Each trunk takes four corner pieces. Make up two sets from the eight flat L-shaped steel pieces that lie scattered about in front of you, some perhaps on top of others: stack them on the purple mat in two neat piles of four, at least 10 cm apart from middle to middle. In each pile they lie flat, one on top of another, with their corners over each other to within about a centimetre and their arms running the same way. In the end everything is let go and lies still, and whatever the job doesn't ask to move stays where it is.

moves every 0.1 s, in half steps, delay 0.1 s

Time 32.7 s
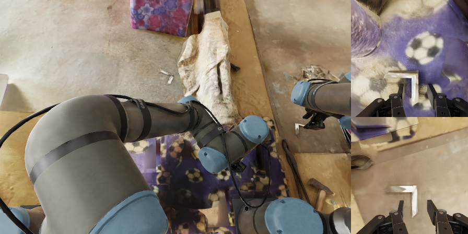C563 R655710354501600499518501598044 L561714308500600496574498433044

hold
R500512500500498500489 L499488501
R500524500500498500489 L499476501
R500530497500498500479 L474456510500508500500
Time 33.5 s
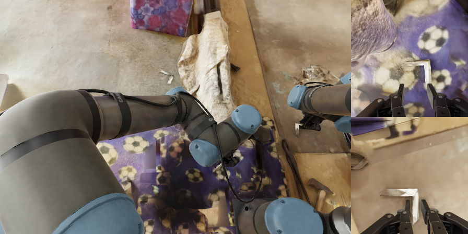C563 R656716354500600498518502598023 L545701316499600497561498421044

R499504501 L385450588503538500500
R499502501501500499493 L390462605503540500500
R500502500500500500493 L395470614501540501500
R500502500500500500488 L406484625500540500500
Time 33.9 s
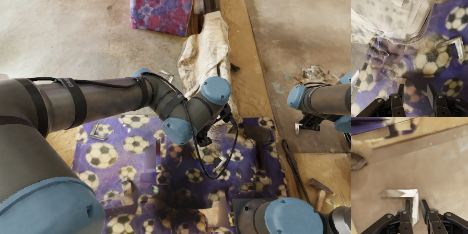C563 R656717354501600499518501598017 L527695332499600498542499409044

R500502497499500501494 L415492630500540500500
R499502499500500500484 L433502641501540499500
R499502496500500500488 L442512644503540500500
R497488497500500500489 L457522649503538500500
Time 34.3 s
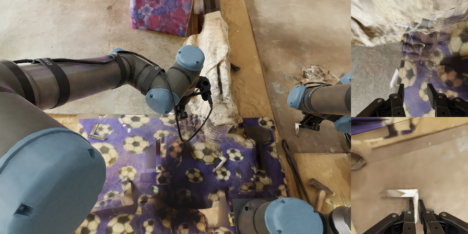C563 R656716354501600499518501598011 L512695360498600499514499401044

R499472496499500501490 L464528651503540500500
R499476499 L477536653500540500500
R499486501 L481540652501540501500
L490546647501538501500
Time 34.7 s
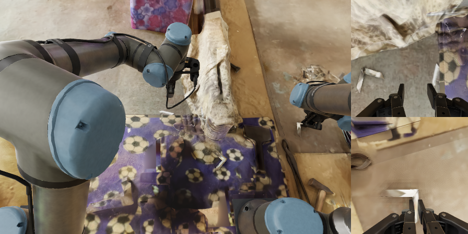C563 R656713354500600498518502598011 L508701385498600500492500400044

L491546643503538500500
L494542621500532500500
L490534603500528500500
L492522566500518500500
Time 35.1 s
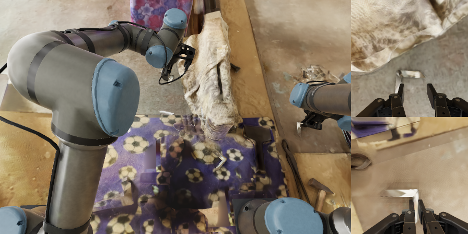C563 R655713354500600498518502598011 L506708408498600502471501404044

L491514543500512500500
L495506518
L497504508
hold
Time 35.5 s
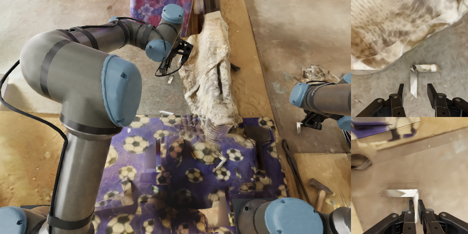C563 R655713354500600498518502598011 L505710414498600502466501406044

hold
hold
R496490498500504500490 L506504500501500501490
R490480495501508499490 L511508501501500501490
R463468480500526497490 L513514502501498501481
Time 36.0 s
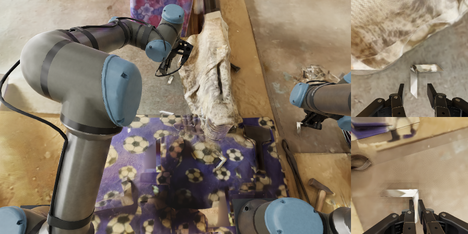C563 R655712354500600499520501598011 L506711414497600502466501406034

R439464466499542496490 L513518502501498499490
R404464447499566496490 L507520502500498500491
R386468436499578496490 L504520499
R368476428500586494490 L501518499
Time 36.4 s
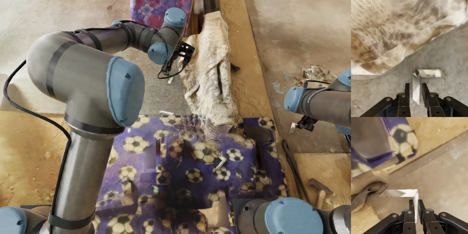C563 R639705345502600498554501584011 L507714414497600502467501406025

R365480428500588494490 L503512500
R364488426503588494490 L501508499
R365490428503588494490 L501504499
R364496426503588494490 L501502499503500500494
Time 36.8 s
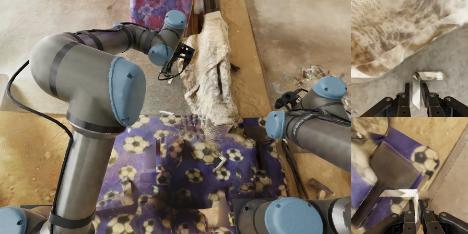C563 R614702332504600497591497542011 L507716414497600502467501406025

R368496431502584493490 L501502499500502500494
R413500452502556496490 L501500499500502500494
R500500500500500500490 L500500500500500500500
R500500500500500500490 L500500500
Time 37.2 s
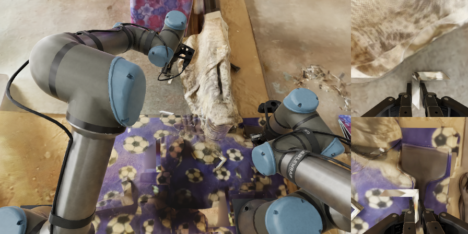C563 R599702324506600497599495511011 L507716414497600503467502406019

R493498498
R472498487501516499490 L499490496
L499488496
L500488497
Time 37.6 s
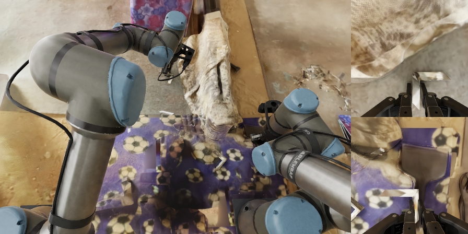C563 R597702323506600497600494506011 L507715414497600503467502406019

L503492500
L501494501
L501494501
R489502494499508499490 L501494501500500500506
R478502488500514497490 L501494501500500500506
R445504469502534496490 L503496503500500500506
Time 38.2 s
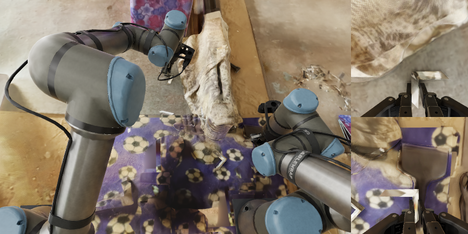C563 R595702322506600496600494502011 L507715414497600503467501406024

R421504458503550494490 L504500502
R395506444503566494490 L504500502
R426504459502548496490
R419504455504552496490 L500504500
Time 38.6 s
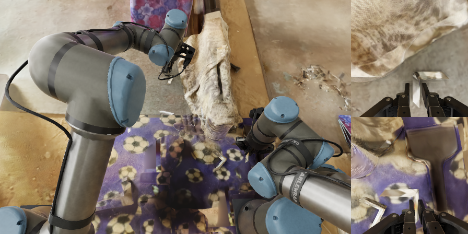C563 R579703313508600495594490466011 L507714414497600503467502406025

R446502470503536497490 L499506499
R426506459504548496490 L499506499497502500494
R426510459504550496490 L499504499497502500494
R428512460504546496490 L500504500499500499488
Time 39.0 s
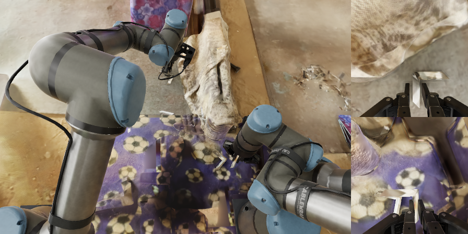C563 R568704307510599496581489443011 L507715414497600502466501406019

R452512473503530497490 L500502500500500500494
R482506489501512499490 L500502500500500500482
R492504497 L499500499500500500488
L500486500500500500488
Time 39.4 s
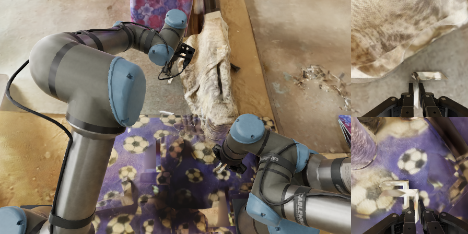C563 R562705303510599496573490432011 L507715414497600502466501406009

L500474500500500500492
L500476500500500500493
L503484503501500499495
L501492501501500499495
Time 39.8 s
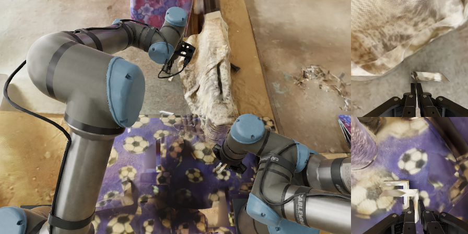C563 R562706304510599496573490432011 L507712414497600502466501406005

L501494501500500500495
L500494500
L501494501
hold
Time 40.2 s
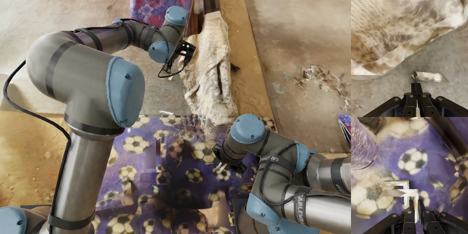C563 R562706304510599496573490432011 L507712414497600502467501406004

hold
hold
L500500500500500500540
L500504500500500500540
L500504500500500500540
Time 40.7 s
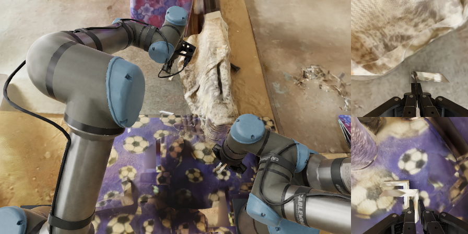C563 R562706304510599496573490432011 L507712414497600502467501406017

L500504500500500500528
L500504500500500500516
L500504500
L499504499
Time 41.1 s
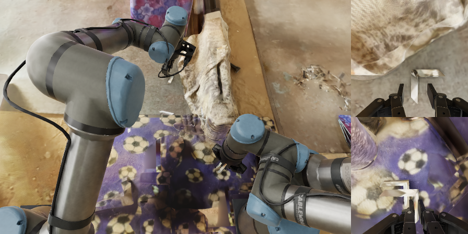C563 R562706304510599496573490432011 L508712414497600503467502406045

L499504499
L499504499
hold
hold
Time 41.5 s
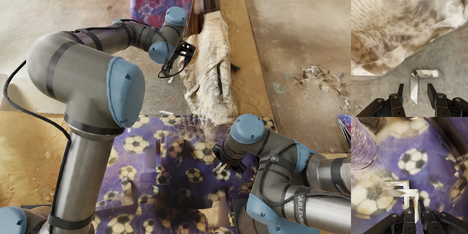C563 R562706304510599496573490432011 L507712414497600502467501406045

hold
R500506506 L501504501500500500488
R498514513 L501508504500502500488
R498524518 L501512504500502500481
R496526520 L501512504503502500492
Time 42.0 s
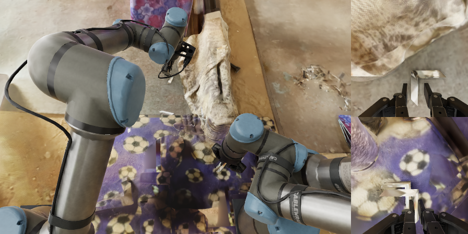C563 R561708306510599496573490432011 L508714414497600502466501406029

R498524513 L500510503503500500493
R498520507 L500508500
R500512503 L501506499
R501508501 L501506499
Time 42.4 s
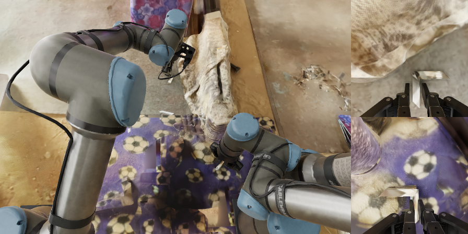C563 R561711307510599496573490432011 L508715415497600503466502406025

R500502500500502500534
R500502500500502500534
R500500500500502500534
R500500500500500500523
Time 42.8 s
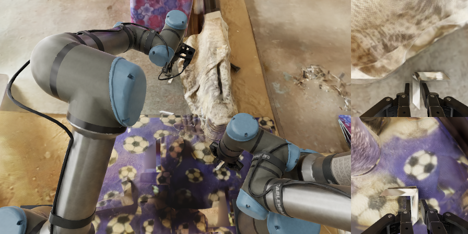C563 R561712307510599496572490432034 L508716415497600503466502406025

R499500499500500500510
hold
hold
hold
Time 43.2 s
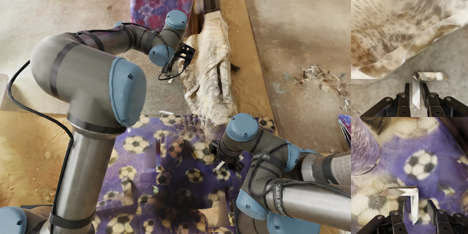C563 R561712307510599496572490432045 L508716415497600503466502406025

hold
R500488500
R500478500
R499446501 L499500499500500500494
R499424501 L499500499500500500494
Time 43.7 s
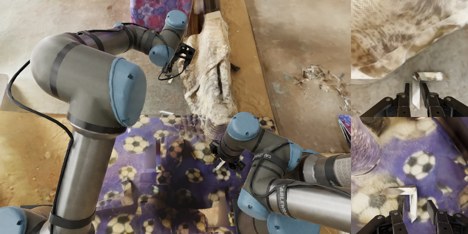C563 R561708307511599496572489432045 L508716415497600503466502406025

R497406503 L500500500500500500488
R499408501 L500498503500500500494
R499430501 L500498503500500500482
R499452501 L500500500500500500488
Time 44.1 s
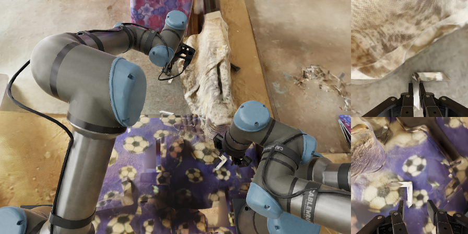C563 R561692307510599496572490432045 L508716414497600503466502406013

R499480501 L500488500500500500488
R499490501 L500474500500500500488
L500476500
L500482503
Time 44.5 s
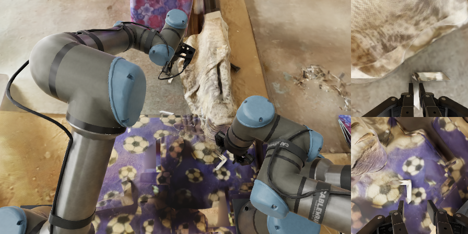C563 R561690307510599496572490432045 L508713414497600503466502406012

L500494503
L500494503
L500494503
L501494501
L500496500
hold
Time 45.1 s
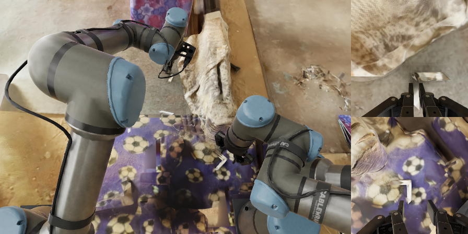C563 R561689307510599496572490432045 L508713414497600503466502406012

hold
hold
hold
L496492496500494500490
L492482491500490500490
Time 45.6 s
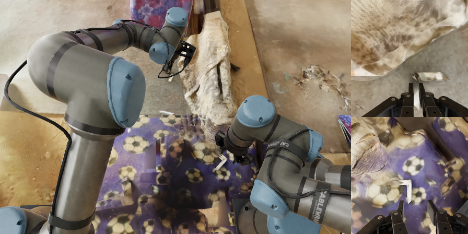C563 R561689307510599496572490432045 L507712414497600503467502405012

L475474472499466501490
L461474454499446501490
L441478429499416501490
L431480417500404503490
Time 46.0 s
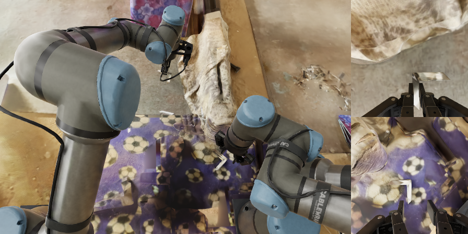C563 R561689307510599496572490432045 L501708407496600501496501400012

L423484408500392503490
L423486408501392504490
L421492407501392504490
L421494407501392504490
